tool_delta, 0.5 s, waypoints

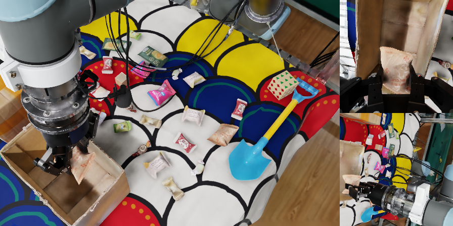R -165 550 200, -8 99 -13, 51 15 85, 43. Camera 744, 4 87 49, 100 -4 0

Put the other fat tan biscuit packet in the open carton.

R502496517501500500545
